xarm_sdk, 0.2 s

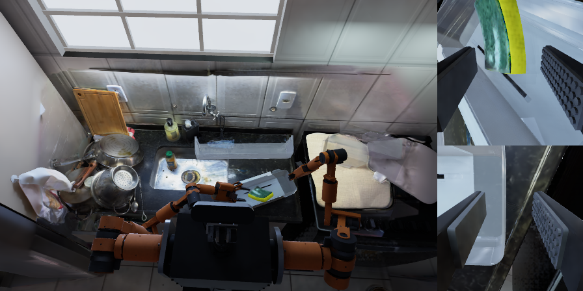R 456 -363 222, 20 12 -97, 39 -92 -4, 39. L 350 -110 216, 18 -78 -60, -74 30 -61, 52. Camera -169 -3 1473, 54 3 -84, 5 -100 0
right.set_servo_cartesian([456.1, -363.4, 222.5, -177.8, -13.2, 22.2])
right.set_gripper_position(458)
left.set_servo_cartesian([350.1, -109.6, 216.4, -134.7, -31.3, -139.8])
left.set_gripper_position(610)

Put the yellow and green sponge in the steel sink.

right.set_servo_cartesian([454.9, -361.8, 221.4, -177.5, -13.1, 21.9])
right.set_gripper_position(469)
left.set_servo_cartesian([358.8, -143.5, 194.6, -134.5, -31.9, -132.2])
left.set_gripper_position(630)
